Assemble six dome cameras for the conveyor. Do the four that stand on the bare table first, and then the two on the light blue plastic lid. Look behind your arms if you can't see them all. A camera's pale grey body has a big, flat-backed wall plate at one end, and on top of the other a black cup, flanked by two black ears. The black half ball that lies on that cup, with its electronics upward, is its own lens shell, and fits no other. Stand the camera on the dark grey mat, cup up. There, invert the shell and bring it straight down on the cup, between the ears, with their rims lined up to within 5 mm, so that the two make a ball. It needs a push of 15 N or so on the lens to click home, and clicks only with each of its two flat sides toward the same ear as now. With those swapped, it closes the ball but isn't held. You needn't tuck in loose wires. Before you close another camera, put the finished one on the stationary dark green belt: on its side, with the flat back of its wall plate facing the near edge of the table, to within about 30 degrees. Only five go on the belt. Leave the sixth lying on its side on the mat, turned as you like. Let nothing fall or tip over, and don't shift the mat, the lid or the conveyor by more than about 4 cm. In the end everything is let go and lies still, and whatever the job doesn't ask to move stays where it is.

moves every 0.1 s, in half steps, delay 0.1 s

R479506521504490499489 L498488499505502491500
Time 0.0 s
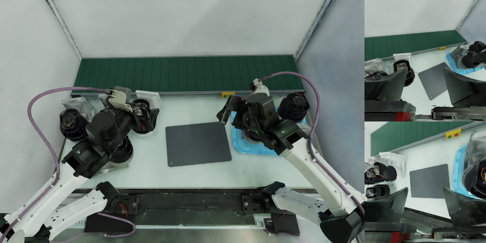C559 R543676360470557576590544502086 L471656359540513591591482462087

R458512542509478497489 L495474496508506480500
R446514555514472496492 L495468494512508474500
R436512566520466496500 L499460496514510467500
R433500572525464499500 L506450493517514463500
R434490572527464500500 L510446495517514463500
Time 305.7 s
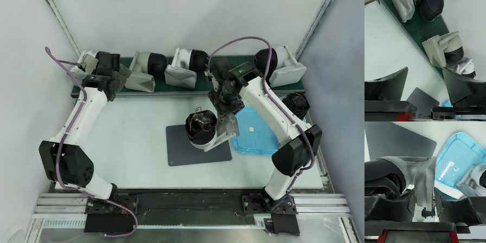C559 R541683364496597525592494539041 L436677403470564571558453566086

R430498489512562514490 L509500511
R431510494512560514490 L502502507
R434514497512558514490 L499506504
R434520497515554513490 L498508501
R442516499511542512490 L498504499
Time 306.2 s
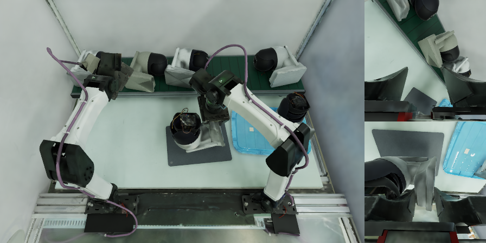C559 R529686357504596528599493511041 L438677405472562573558450565086

R453520505511536512490
R461516513513532512490
R466516515516530511490
R464514514515526513490
R464512516515522513490
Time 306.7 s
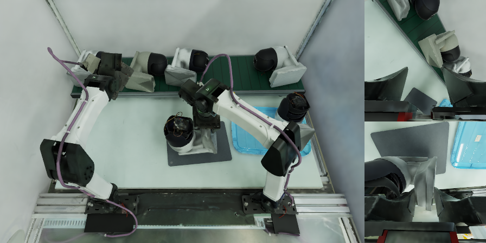C559 R523692354509596527600492497041 L438677405472563573558451565086

R465508519515520513490
R466506521515518513490
R468504522515518513490
R469504520513516512490
R471502519514516510490
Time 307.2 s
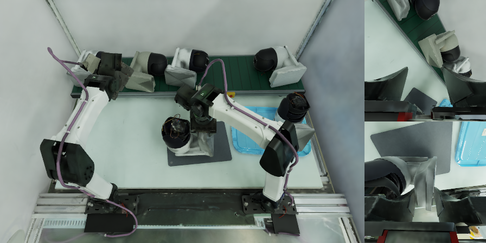C559 R521696353510596527599492492041 L438677405472563573558451565086

R473498519514514510490
R477494520514512510490
R481490521514510510490
R482488524514510510490
R483488522514510510490
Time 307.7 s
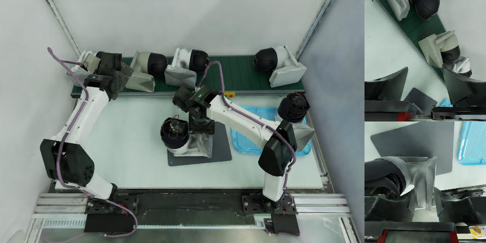C559 R520698353510596527599492489041 L438677405472563573558451565086

R483488522514510510490
R484490520512508510490
R487490517510506509490
R491490510507502506490
R496492505
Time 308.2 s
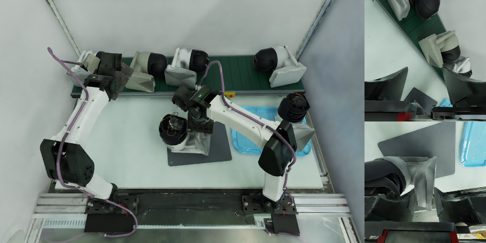C559 R518697355508595531599496485041 L438677404472563573558451565086

R499492502
R500492500
R501492498
R501492498
R502510499501502502490
R502526499
R502542499
R502546499
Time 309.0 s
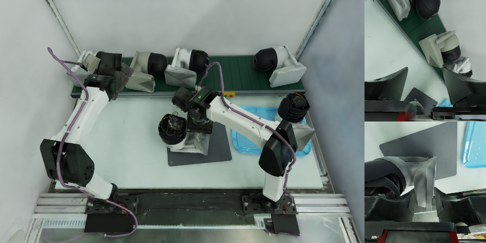C559 R517700355508595531599496485041 L438677404472563572558451565086

R499526502
R494506505505502506490
R492504506503502505490
R492504506503502505490
R497504503
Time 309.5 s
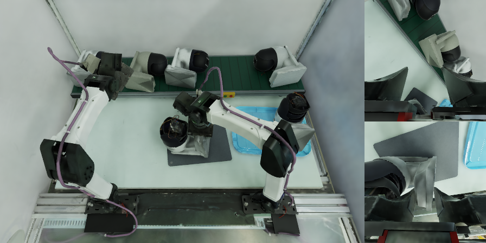C559 R518704355508595532599497484041 L438677404472563572558451565086

R500504500
R502504499500502500516
R502502499500502500516
R502500501500502500516
R506502495
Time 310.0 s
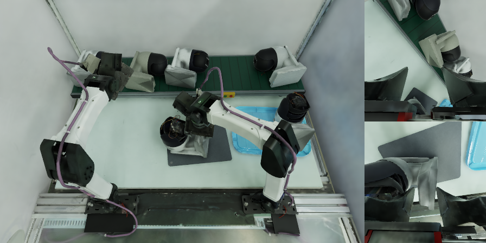C559 R517703356505594534599500483054 L438677404472563572558451565086

R511510491494498492500
R511512491494498492500
R511512491494498492500
R516468474494498492500 L517474478512512495500
R521422456495496494500 L534448456524524490500
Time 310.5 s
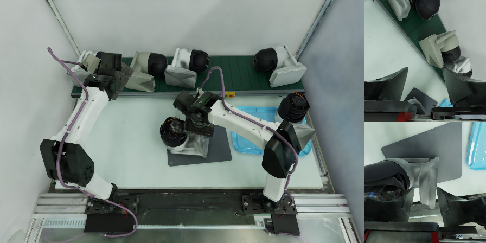C559 R517703356505594534598501483056 L438677404472563573558451565086

R511416462499482498530 L548430439531532486500
R499426475504470501530 L558420438536538484500
R498456485504466501522 L554436458531536486500
R493478494502460499500 L557458465526538489500
R484486499504454501500 L559468463524538490500
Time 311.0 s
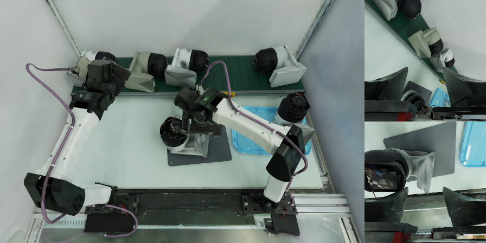C559 R518693352504594535600499492085 L443662393485548586560435546086

R479488502505456506500 L558474465521536492500
R470486503505452510500 L560456460526538491500
R468488503505450510500 L561444458530540490500
R470492502504452507500 L557456463526536491500
R470496502504450507500 L558456459528538492500
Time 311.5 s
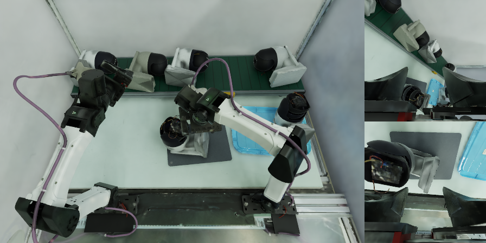C559 R516691353496593537599499514085 L450653384503535594562426526086

R470496502503448509500 L561454458528540492500
R470496502503452509500 L557462463525536493500
R469492505505450510500 L560454460528538492500
R469490507507450512500 L563450456530540492500
R471492506507454511500 L560458461527538493500
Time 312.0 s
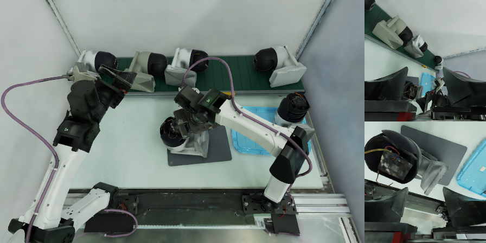C559 R513692353486592536592499538085 L457642375520518596559419503086

R471490506507452512500 L561454456530538492500
R468488509507450512500 L562450454530540492500
R470490510505454512500 L558456459527536493500
R470490510507452512500 L557450455530538492500
R469490512507450512500 L561448451531538493500
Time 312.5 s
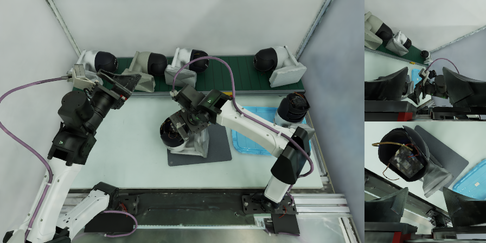C559 R510691354475591533580500560085 L464631366537500593552417480086

R470490510507454512500 L557456455529536494500
R470490510507452512500 L558450453530536492500
R467492511507450512500 L558452453530536492500
R469492512507452512500 L553456455528534492500
R469492512505456512500 L551458457527532493500
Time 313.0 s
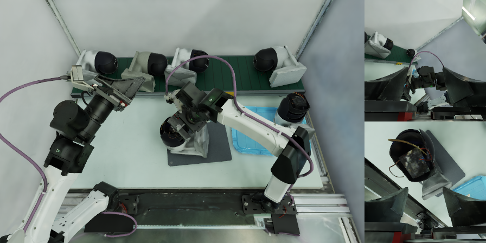C559 R508690355467590528564500577085 L472620356551482584542420457086

R469492512505462512500 L544464463523528494500
R469494512505466512500 L541472468520526496500
R469494512505470512500 L535480473518524497500
R469494514503474511500 L530484478516520496500
R471494514503478511500 L529490481513518498500
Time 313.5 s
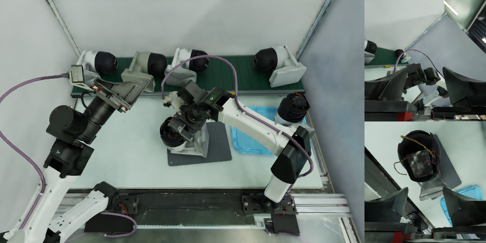C559 R507690355461589523549499587085 L476613350559470575533424444086

R471494514503480511500 L529494481511518499500
R471494514501482511500 L527498487508516500500
R466494517503472511500 L523504492506514502500
R461492518504462514500 L520508496504512501500
R461494518505460512500 L520510498503510503500
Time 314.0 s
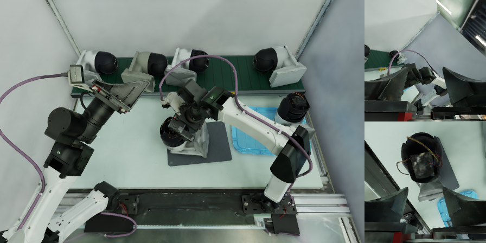C559 R506690355458589520541499591085 L478610347562465571529426439086

R467496513503468511500 L519512499501510502500
R469496512501478511500 L519514499501510502500
R474496509499484510500 L516514501501508502500
R476496510499488510500 L514512502499506502500
R478496510499490510500 L510506503
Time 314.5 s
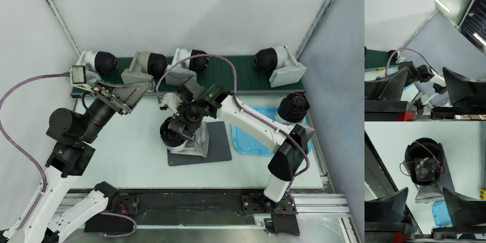C559 R504690356455588516530498595085 L479610346564465568527428437086

R479496508500492508500 L505502504
R481498509500494508500 L501502504
R483496507500496506500
R488496505
R495496503
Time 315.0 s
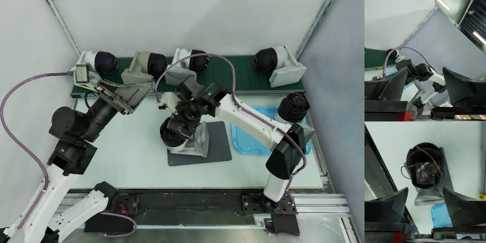C559 R502690357452587514527500596085 L481611347565465567527428436086

hold
hold
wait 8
R499508498502502501500
R496514499
R492520498503504503500
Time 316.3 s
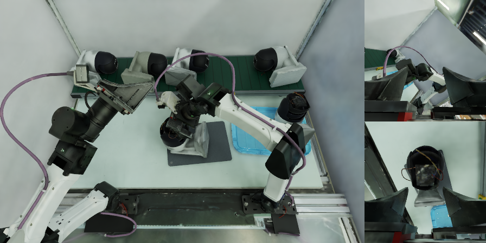C559 R501690357451586514526499597085 L481611347565465567527428436086

R490518497505504504500
R492510500507504506500
R492498498507504506500
R492486498507502506500
R493482496505502506500
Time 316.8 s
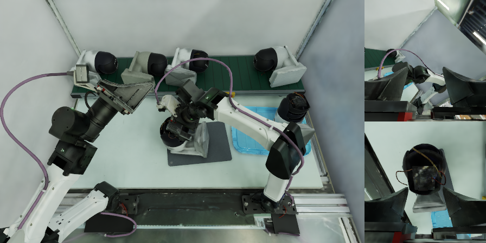C559 R501695358451586515527499596085 L481611347565465567526428436086

R491490495
R491498495502502501500
R489504495501500498500
R489510497
R486514498497500497500
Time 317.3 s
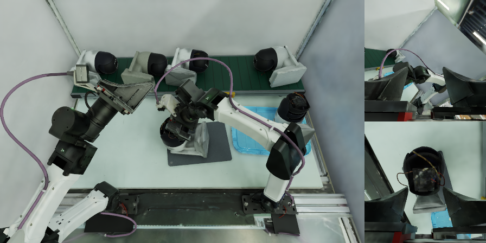C559 R500694358450585516528498596085 L481611347565465567526428436086

R485516500
R487516500
R487514500
R487512500
R487510500
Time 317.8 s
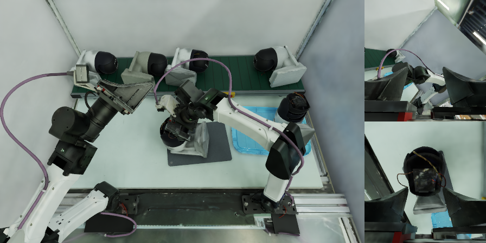C559 R499695358450585516528499596085 L481611347565465567526428436086

R487510500
R489508501
R491502502
R496496501
R498494501
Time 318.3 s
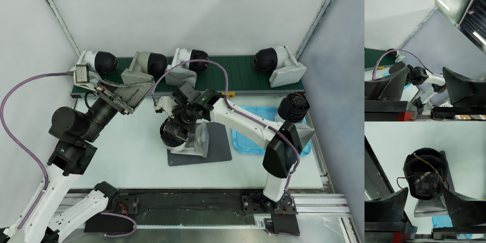C559 R498697357451586514527500596085 L481611346565465567527428436086

hold
hold
hold
R502500501501498498460
R500500500501498498460
R502500501500498500460
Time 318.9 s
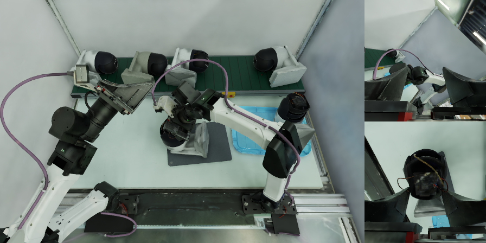C559 R498696358451586515528499596074 L481611346565465567527428436086

R502500499500498500460
R502500499500498500460
R502500499500498500460
R503472497
R505442497
